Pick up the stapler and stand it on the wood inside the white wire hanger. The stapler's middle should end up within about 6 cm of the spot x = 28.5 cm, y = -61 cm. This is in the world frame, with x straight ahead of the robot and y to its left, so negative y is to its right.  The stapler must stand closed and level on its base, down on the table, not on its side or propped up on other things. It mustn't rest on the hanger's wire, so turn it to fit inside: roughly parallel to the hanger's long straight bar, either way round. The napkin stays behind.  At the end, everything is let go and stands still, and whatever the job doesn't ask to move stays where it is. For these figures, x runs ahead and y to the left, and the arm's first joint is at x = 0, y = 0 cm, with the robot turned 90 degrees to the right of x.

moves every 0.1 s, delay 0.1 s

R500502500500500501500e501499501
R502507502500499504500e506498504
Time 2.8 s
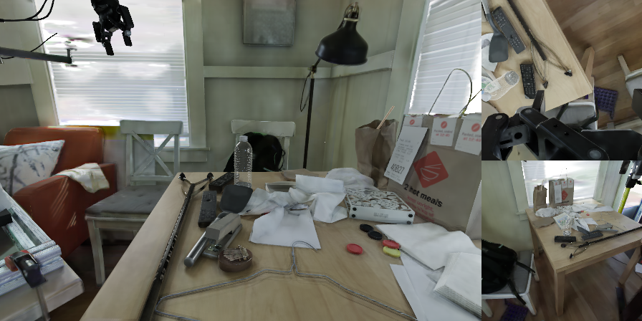C515 R406471445521597493413523544088e341400342

R503516503500497509500e513495509
R506526506500496515500e521493516
R508536509501494521500e530491523
R512546512502493525500e539490530
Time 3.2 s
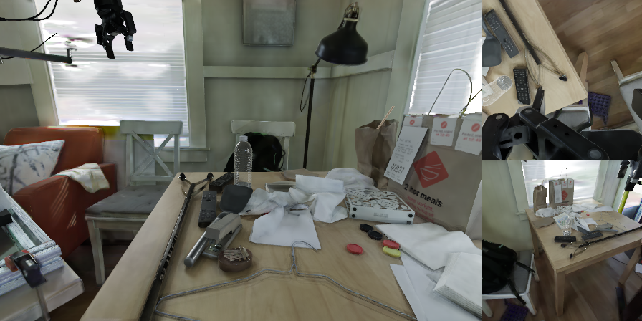C515 R407475445514599492411516542088e344399344

R515554513503493528500e546490537
R518561513504494530500e551492544
R522567511505495530500e554496550
R527573509507496529500e555500556
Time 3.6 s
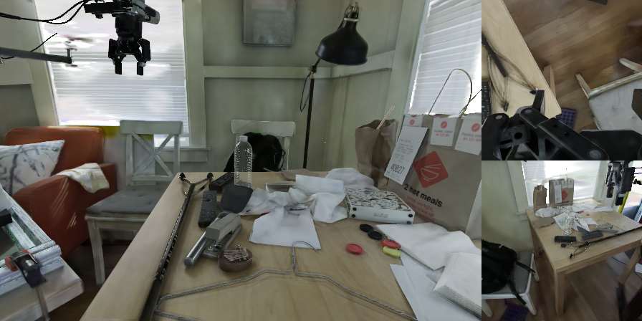C515 R411491446487599494408490537088e355397353

R534577504509499527500e556506561
R541581498509501523500e555511565
R549583490510503519500e554517567
R557585480509505514500e551523569
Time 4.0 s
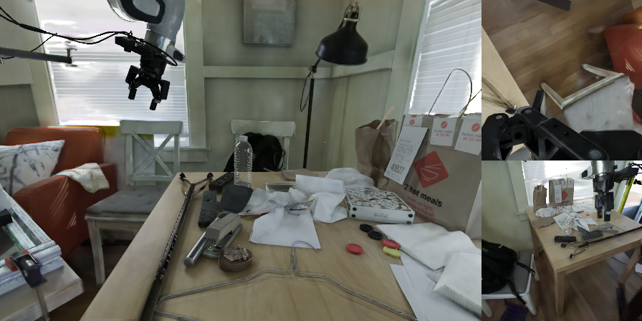C515 R419514444460592502414462535088e370398367

R565585468509507508500e547529569
R572582456507507501500e540534569
R576576445504506494500e534538568
R580567435502505488500e528541565
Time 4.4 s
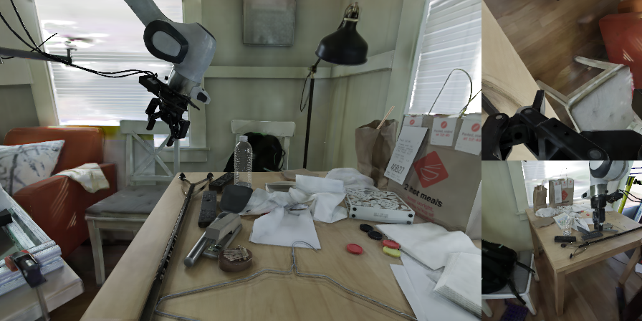C515 R435539431452586514422450538088e383404384

R583556427499503484500e522543562
R584543421497501481500e518544558
R583529418494499478500e513545554
R581515419492496477500e509544550
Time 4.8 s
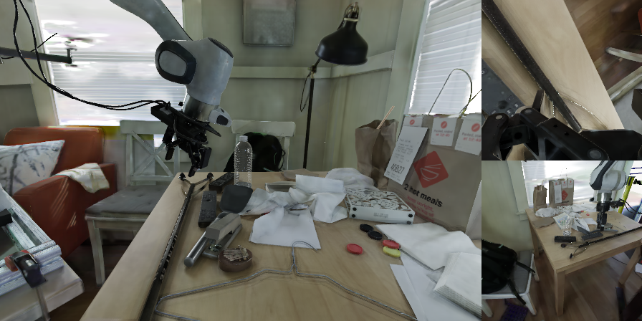C515 R457555408464592517418460542088e390415399

R576503424490494476500e504542546
R569493432489493477500e501539541
R561486442489493479500e499536536
R552483452490493482500e498532530
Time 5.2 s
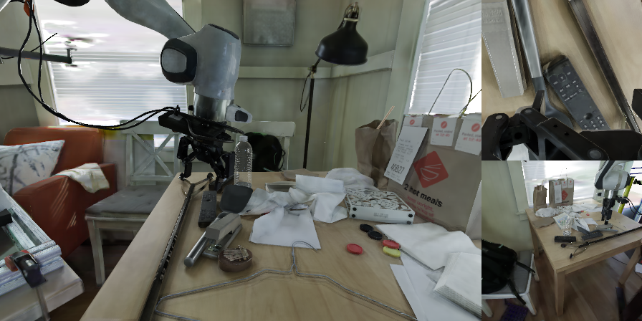C515 R477556385485598510411482542088e393424410

R542483464491493486500e498526524
R531487476493495489500e498520518
R520492487496496493500e498513512
R513496495498497495500
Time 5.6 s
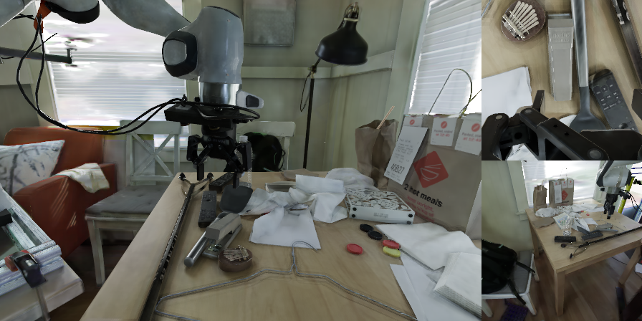C515 R487552373496600502408496539088e393431416

R509497499499498497500
R508497500500499497500
R508496501500499497500
R508496501500499497500
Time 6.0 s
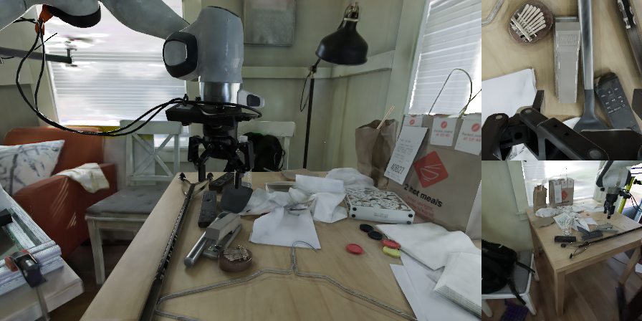C515 R488552372497600500407498538088e393432417

R507496501
R504498500
hold
hold
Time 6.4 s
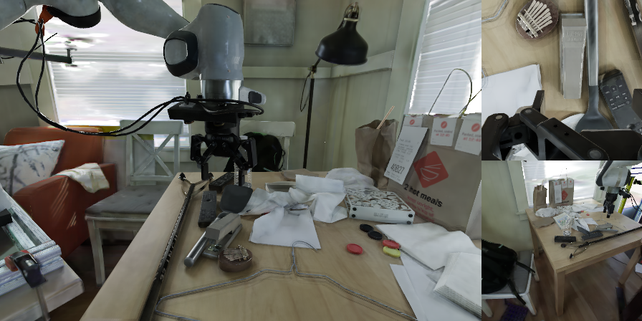C515 R490551373500600500407500537088e392433418

hold
hold
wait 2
R500511494500500500465
R501521487500499500465
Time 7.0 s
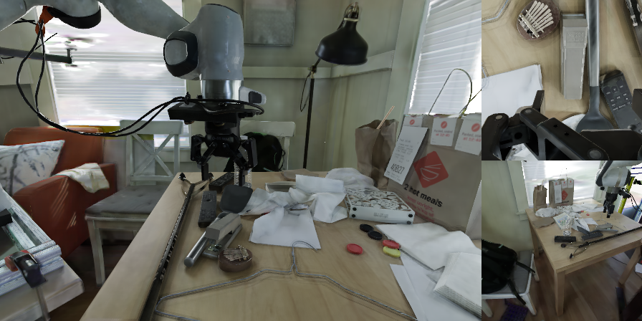C515 R490551372500600500407500537087e393433418

R501534485500499500468
R500542485500499501478
R500542487500499501488
R502531492
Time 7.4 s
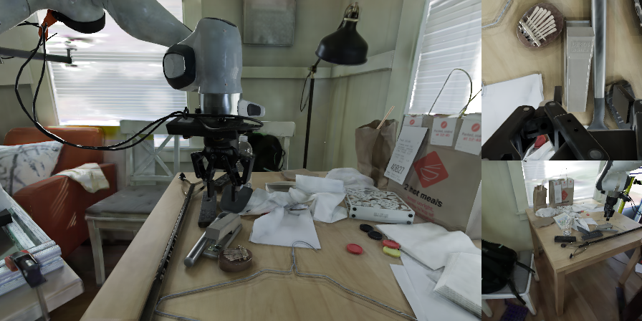C515 R489558369501600500407501536054e396436418

R504525497
R506521501
R506519502
R505518501
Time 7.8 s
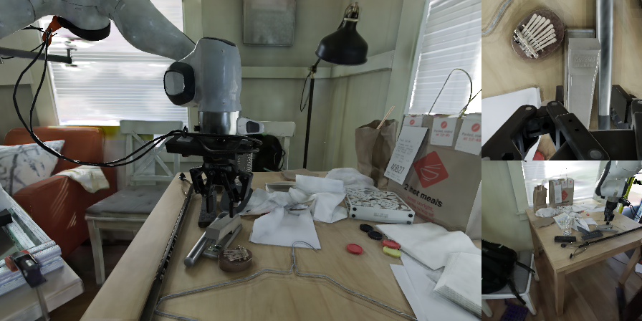C515 R489566368500600499406501535053e399440419

R504516500
R504512500
R504512500
R504512501
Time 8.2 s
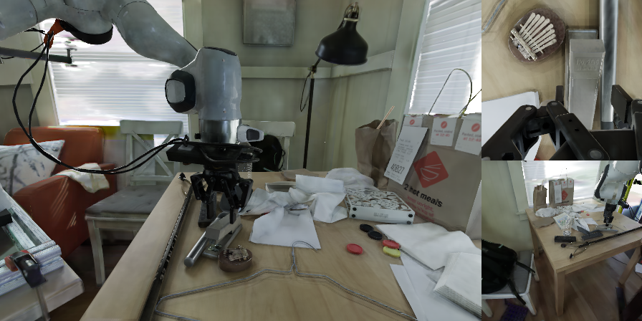C515 R489569368500600498406501535053e401443419

R504513501
R504512501
R504510501
R504507501
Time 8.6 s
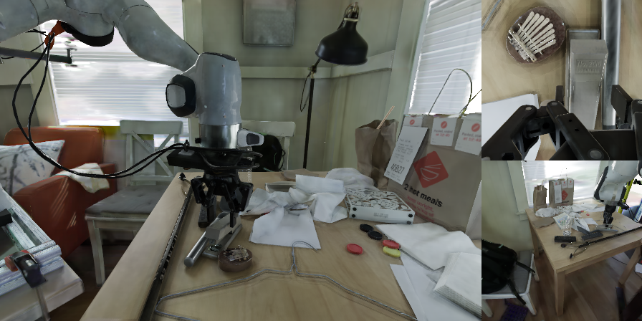C515 R489571368500600498406501535053e401444419

R504506501
R504505501
R503504501
R503504500
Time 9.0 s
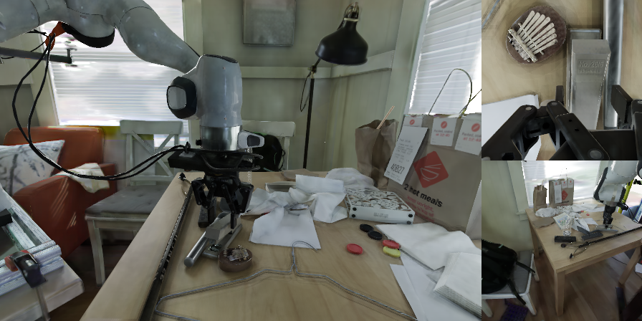C515 R489572368500600498406501535053e402444419

R502502500
hold
hold
R499499502
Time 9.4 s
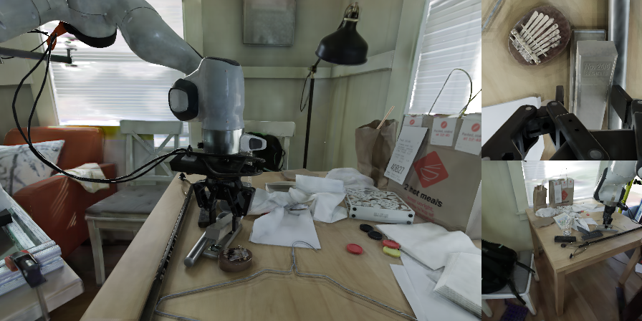C515 R490573367500600499406500535053e404445418

R498499503
R498499502
R498498502
R498498501
R499498501
R498498501
R498498501
R498499500
R498499500
R497500499
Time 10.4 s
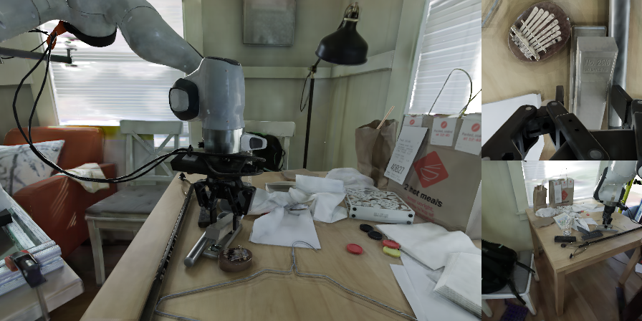C515 R491573368500600500406500535053e404444418

R497500499
R498500499
hold
hold
hold
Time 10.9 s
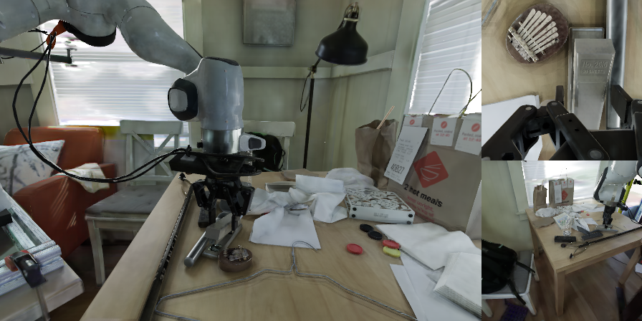C515 R490573368500600500406500535053e403444418

hold
R499499500500501500487
R498499501500501500487
R498499501500501500460
R499499501500501500460
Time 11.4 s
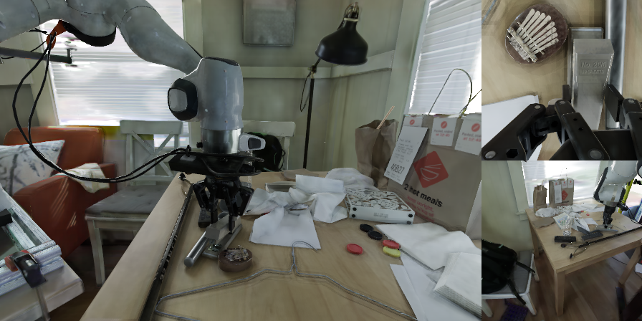C515 R490573368500600500406500535040e403444418

R499499500500501500460
R500499500500501500468
R500500500500501500468
R500500500500501500468
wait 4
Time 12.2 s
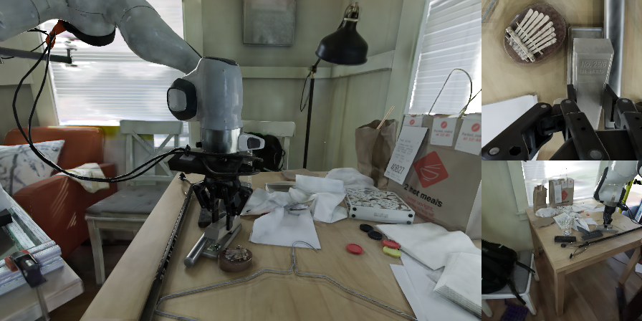C515 R489573368500600500406500535031e403444418

R502500501500503500490
R504500502500505500490
R507499504500509500490
R510499505500511500490
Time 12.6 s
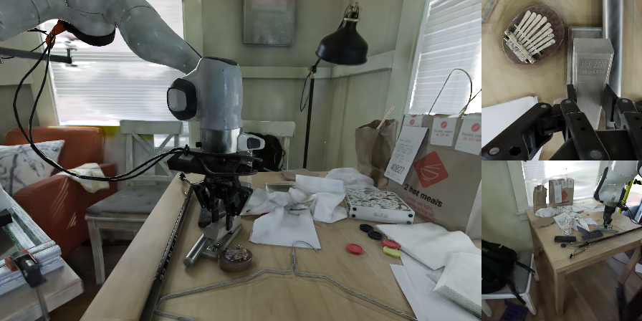C515 R489573368500600500408500539031e403444418

R511500505500509500490
R513500505500509501490
R514501504500510501490
R514501503500510501490
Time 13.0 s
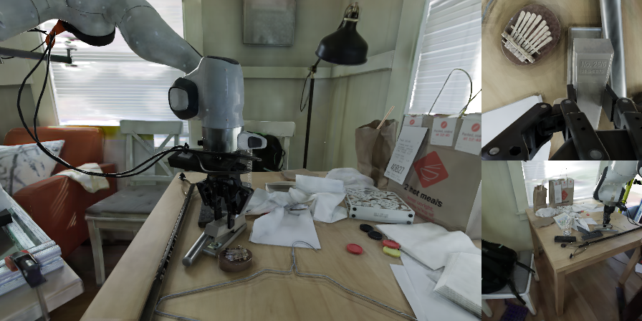C515 R491572370501600500413501549031e403444418

R513502501500510501490
R513503500500509502490
R511504499500506502490
R510505498499503502490
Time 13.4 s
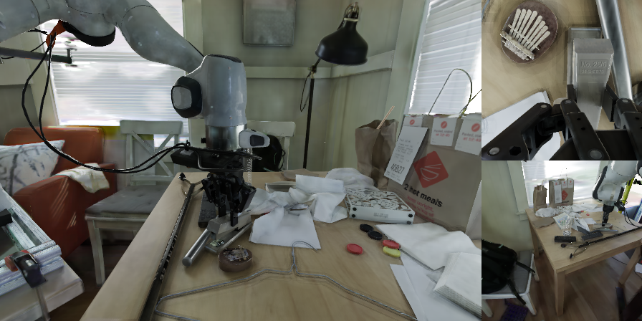C515 R493572371502600501418501558031e403444418

R508505497
R507505497
R507505497
R507505497
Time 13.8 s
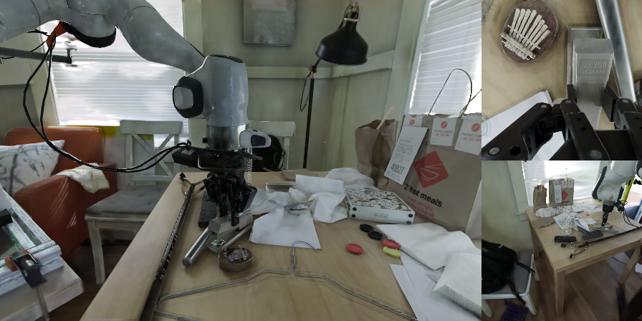C515 R493572371501600500420501559031e403445418

R506505497
R505504497
R503502497
hold
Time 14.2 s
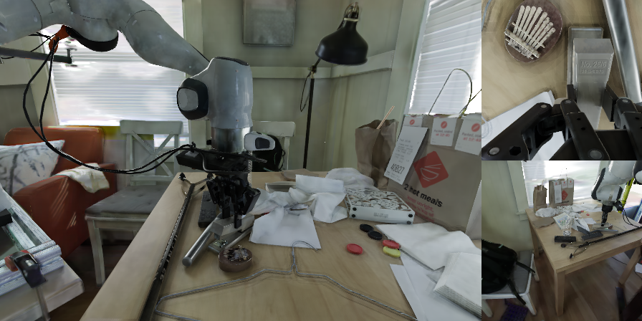C515 R495573370500600500419500559031e404447419

hold
hold
R498500500
R498500500
R498500500
R498500500
R498500500
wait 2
R498500500500500500521
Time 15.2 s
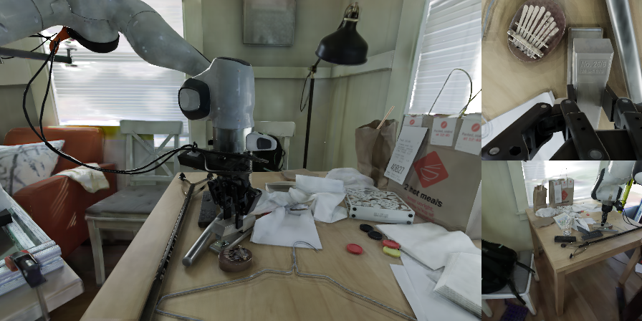C515 R495573370500600500419500559031e405448419

R498500500500500500521
R498500500500500500521
R499500501501500500515
R499500501501500500506
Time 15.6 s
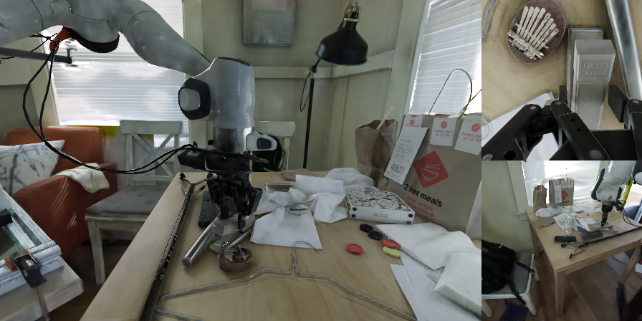C515 R495573370500600499419500559050e405448419

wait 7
R500507501
R500512501
R501516501
R503516501
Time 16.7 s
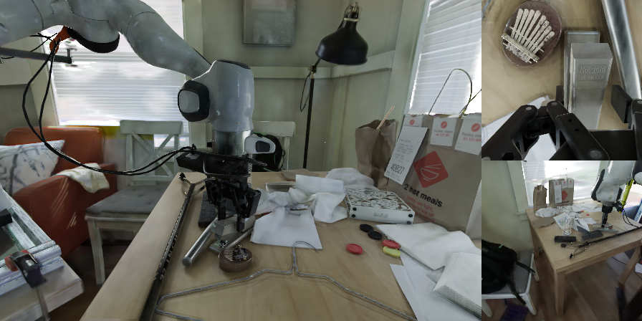C515 R494575370498600500419499559053e405448419

R506515500
R508514499
R509514498499500497500
R510514497499499497500
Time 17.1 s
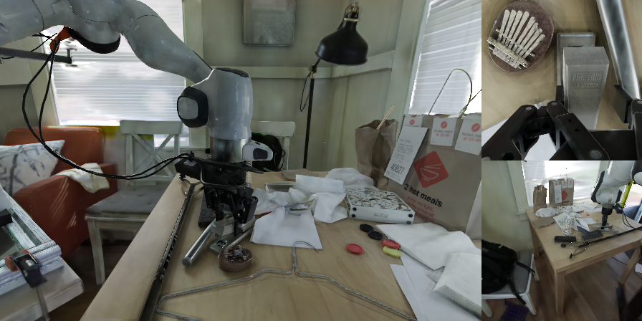C515 R492578371497600501420497560053e406449418

R510515496498499497500
R509513495498499498500
R509511495498499498500
R509509495498499498500
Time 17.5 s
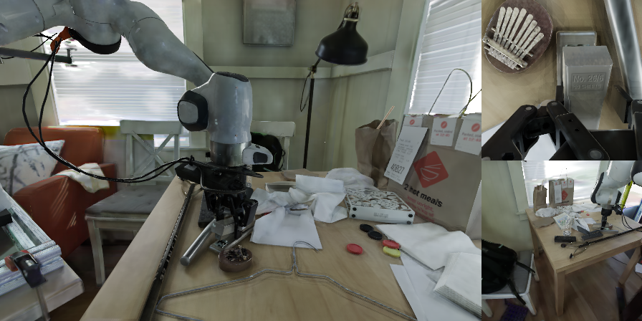C515 R493580371498600502420497560053e407449418

R509508495498499497500
R508508496498499497500
R508508496498499498500
R507507495498498498500
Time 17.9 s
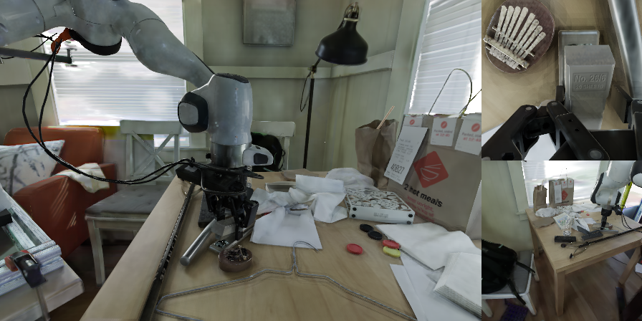C515 R493581371499600502420498561053e408450418

R505505496
R503503497
hold
R501498501
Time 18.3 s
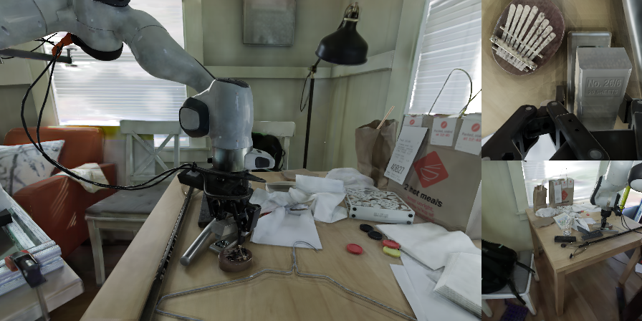C515 R495583370500600500420500559053e408453419

R500497502
R500497502
R499497501
R499497501
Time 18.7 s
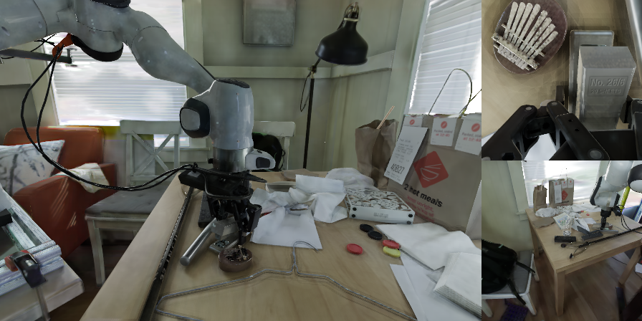C515 R495583370500600500419500559053e408453419

R499497501
R499497501
R499497501
R499497501
R498498501
R498498501
R497499500
R497500499
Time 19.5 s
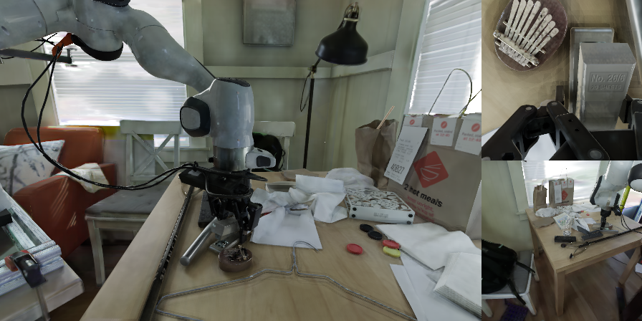C515 R496582370500600500419500559053e408453419

R497500499
R498500499
hold
hold
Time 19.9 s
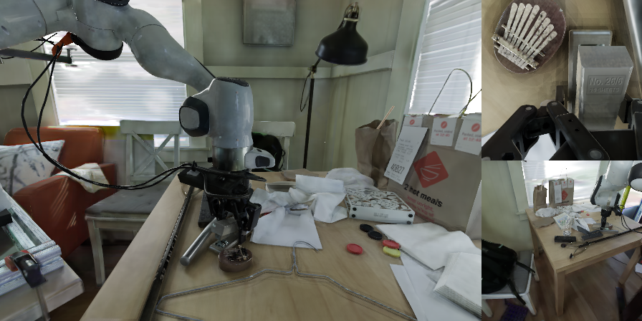C515 R495582370500600500420500560053e408453419

hold
R499500500500500501460
R499500500500500501460
R499500500500500501460
R499500500500500501460
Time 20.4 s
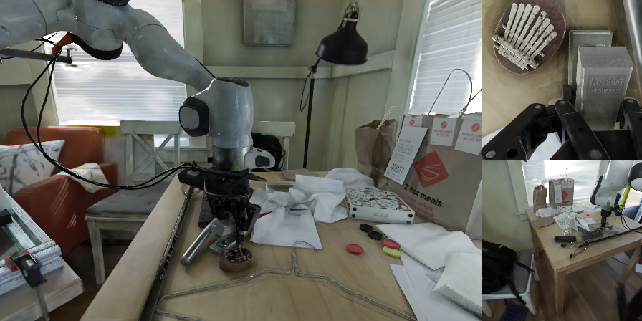C515 R495582370500600500420500559039e408453419

R499500500500500501461
R499500500500500501461
R499500500500500501461
hold
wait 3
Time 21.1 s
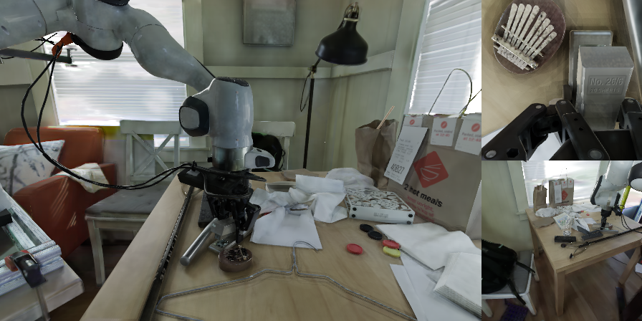C515 R495582370500600500419500559039e408452418

R500485501
R500469501
R505456494500506499490
R510447488500512498490
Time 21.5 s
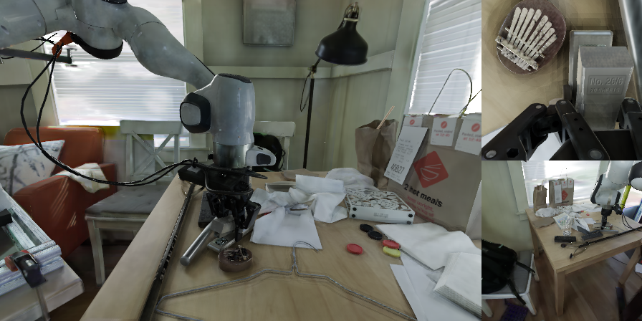C515 R495579369498600500419499559039e408451418

R513457481501518498490
R516471476501523498490
R518486473501525499490
R520496470500526499490
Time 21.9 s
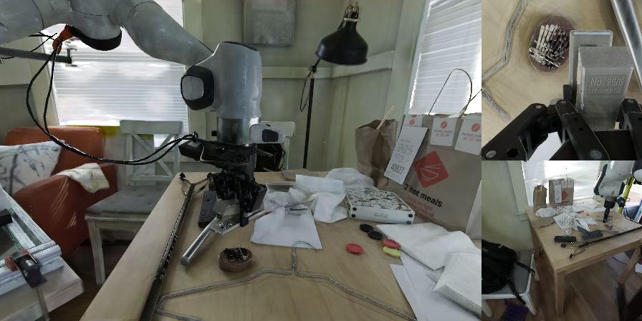C515 R498567363499600500430499571039e407446416

R525500470499526499490
R529502470499526499490
R531504470498526499490
R531505469498526500490
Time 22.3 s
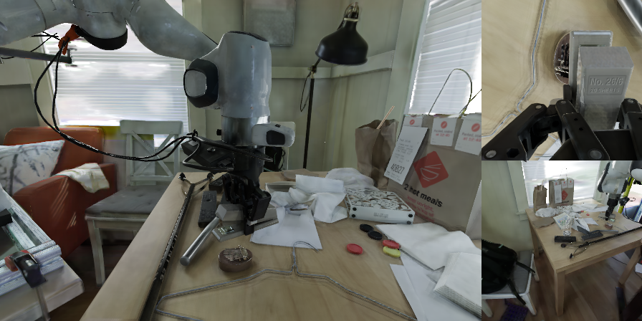C515 R502566354499600502450498587039e413447411

R531507469497526500490
R531507469497526500490
R531508469497526500490
R531508469497526500490
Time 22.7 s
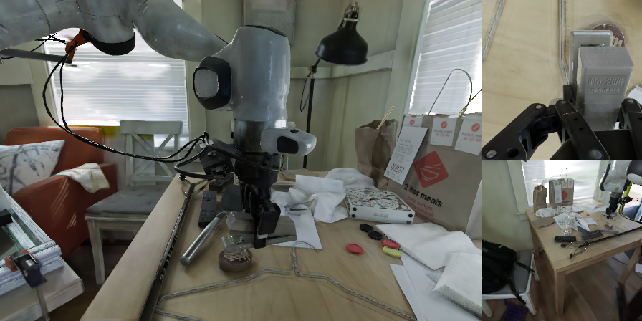C515 R507567344499600502474498597039e419451406

R531509469498526499490
R531511469498526499490
R531518470498521499490
R530523474498516499490
